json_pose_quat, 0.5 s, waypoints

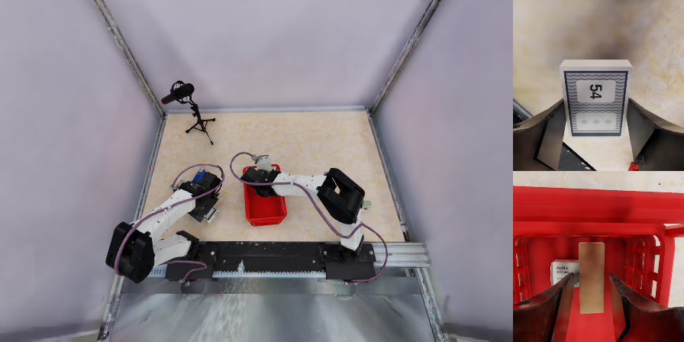R 277 8 43, 62 0 -78, 9 -99 8, 39. L 166 263 58, 24 32 -92, 83 -56 3, 63. Camera -159 18 973, 49 3 -87, 0 -100 -3
{"right": {"position": [0.277, 0.008, 0.043], "rotation": [0.023, 0.942, 0.058, 0.329], "gripper": 0.039}, "left": {"position": [0.166, 0.263, 0.058], "rotation": [0.084, -0.862, -0.464, -0.185], "gripper": 0.063}}

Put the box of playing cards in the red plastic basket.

{"right": {"position": [0.278, 0.012, 0.122], "rotation": [0.024, 0.941, 0.058, 0.333], "gripper": 0.040}, "left": {"position": [0.161, 0.265, 0.069], "rotation": [0.093, -0.863, -0.462, -0.179], "gripper": 0.022}}
